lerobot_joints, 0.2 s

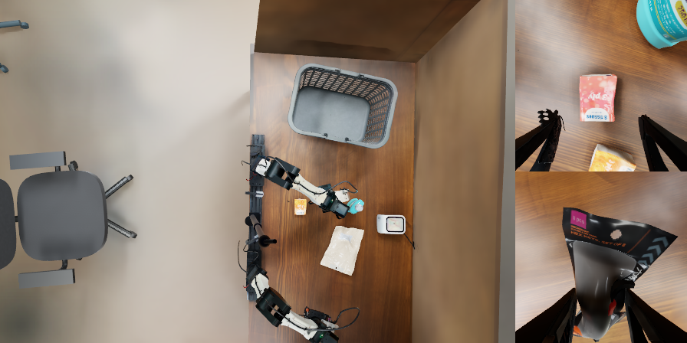R joints -35 98 71 -55 0 -20, 277 -445 101, 11 -7 -99, -26 -96 4, 48. L joints -28 101 71 -49 -10 -43, 329 113 90, 24 8 -97, 28 -96 -1, 82. Camera -56 186 2009, 3 2 -100, 100 3 3
{"right_j1.pos": -35.2, "right_j2.pos": 98.2, "right_j3.pos": 71.1, "right_j4.pos": -55.0, "right_j5.pos": -0.2, "right_j6.pos": -20.3, "right_grip.pos": 45, "left_j1.pos": -27.6, "left_j2.pos": 101.4, "left_j3.pos": 70.5, "left_j4.pos": -49.5, "left_j5.pos": -10.5, "left_j6.pos": -43.0, "left_grip.pos": 78}

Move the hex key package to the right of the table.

{"right_j1.pos": -41.0, "right_j2.pos": 104.3, "right_j3.pos": 78.7, "right_j4.pos": -54.5, "right_j5.pos": -5.3, "right_j6.pos": -29.0, "right_grip.pos": 3, "left_j1.pos": -27.6, "left_j2.pos": 101.4, "left_j3.pos": 70.5, "left_j4.pos": -49.5, "left_j5.pos": -10.5, "left_j6.pos": -43.0, "left_grip.pos": 78}
